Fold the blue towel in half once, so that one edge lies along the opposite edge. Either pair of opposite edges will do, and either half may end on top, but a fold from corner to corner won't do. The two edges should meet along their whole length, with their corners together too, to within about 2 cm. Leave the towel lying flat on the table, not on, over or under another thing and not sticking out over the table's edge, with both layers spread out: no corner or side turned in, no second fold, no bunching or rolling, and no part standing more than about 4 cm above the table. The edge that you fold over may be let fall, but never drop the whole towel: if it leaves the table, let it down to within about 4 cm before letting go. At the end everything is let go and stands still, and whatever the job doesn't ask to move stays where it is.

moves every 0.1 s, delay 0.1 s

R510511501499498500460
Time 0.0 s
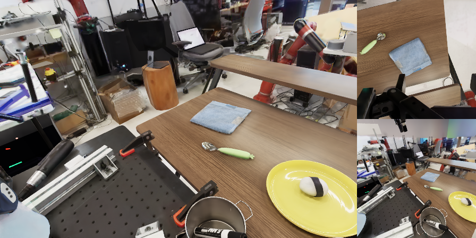C533 R479504389512597520460486591087e396421284

R519523502498496501460
R529534504497495501460
R527529503497495501465
R530531504497495500474
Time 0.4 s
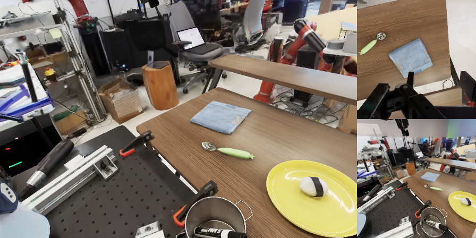C533 R482510389510598519458487590059e400420286

R532531505497494500484
R536532506497493500493
R530524506498494500500
R532526507497494500500
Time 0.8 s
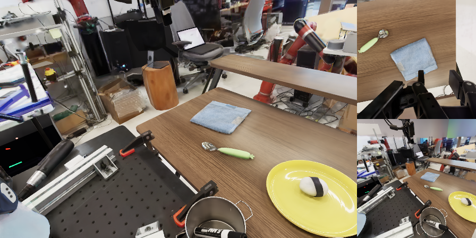C533 R488519389509598517455488589038e406419291

R533528508497494500500
R536532508497493500500
R530524508498494500500
R532527508497494500500
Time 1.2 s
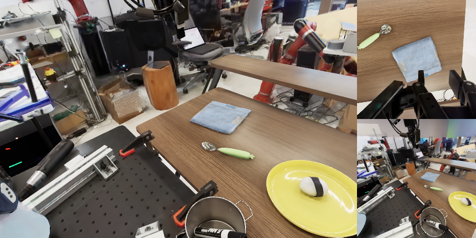C533 R495529390507599515451490586038e416419298

R533529508497494500500
R536533508497493500500
R531526508498494500500
R532529508498494500500
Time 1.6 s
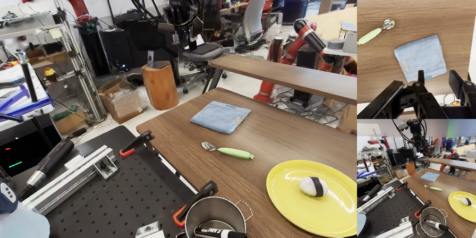C533 R501536390506599513447492585038e424421303

R533531508497494500500
R535535508497493500500
R530527507498494500500
R531530508498494500500
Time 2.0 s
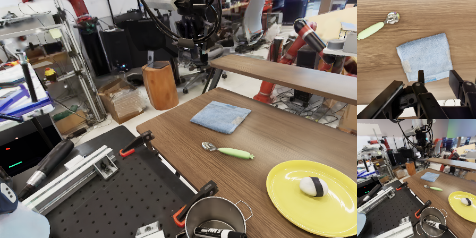C533 R508547391504599510443494582038e434424309

R532532508497494500500
R534536508497493500500
R529529508498494500500
R530532508498494500500
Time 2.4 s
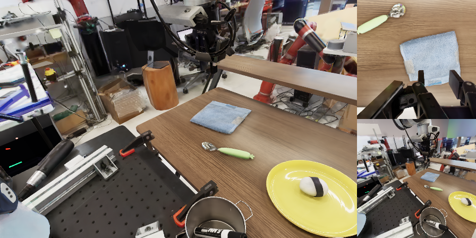C533 R514556392503600508439495579038e442428315

R531534507498494500500
R533538507497493500500
R528530507498494500500
R528533507498494500500
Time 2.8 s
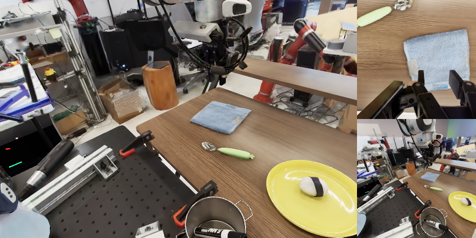C533 R520566392501600505436497577038e451434319

R529535508498493500500
R530537507498493500500
R527531507498494499500
R525530507499495499500
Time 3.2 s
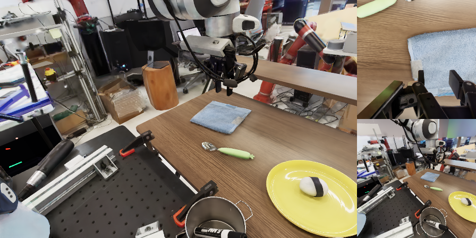C533 R525576393499600503432498574038e458440324

R522526506499495499500
R520522506499495499500
R519519505499496499500
R518516505499496499500
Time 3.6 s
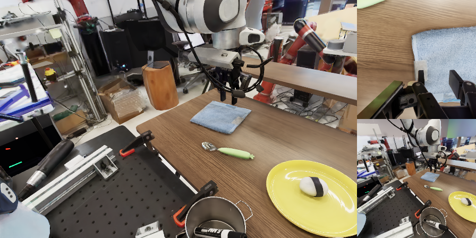C533 R528584393499600501430498571038e463446327

R516513505499496499500
R515511504499497499500
R514510504499497499500
R514509503499497499500
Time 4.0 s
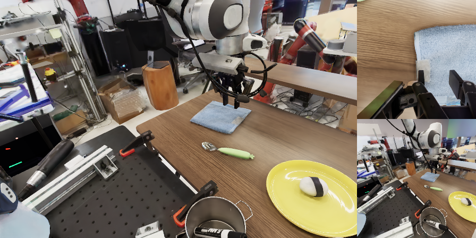C533 R530588394498600501429499570038e465449328

R513509503499497499500
R512507502499497499500
R511504502499497499500
R510502502
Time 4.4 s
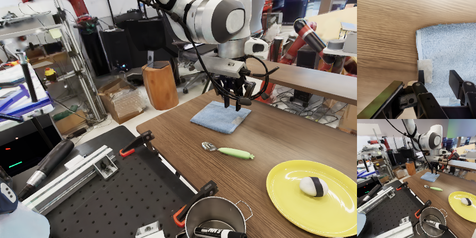C533 R531590394498600500428499570038e466451329

R509500502
R509499501
R508499501
R507500501
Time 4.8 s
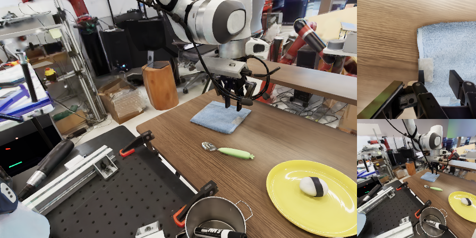C533 R532591395499600500427499569038e467452329

R504501500
R502501500
hold
hold
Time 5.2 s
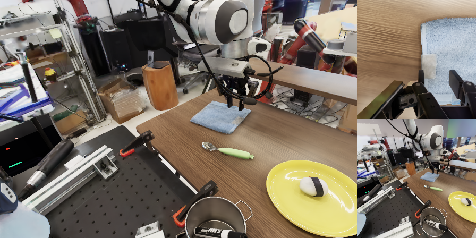C533 R534591395500600500427500568038e467453330

R499499499
R498499499
R498499499
hold
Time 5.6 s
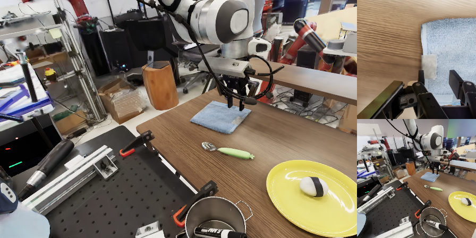C533 R534591395499600499427500568038e468453330

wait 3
R504508499
R508516499
R509518499
R510522500
R509522502
R509521504
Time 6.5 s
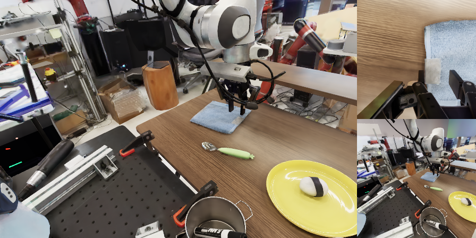C533 R534595393498600498427500568038e469456330

R509518505
R509516505503499498500
R509512505503499498500
R508512505503499498500
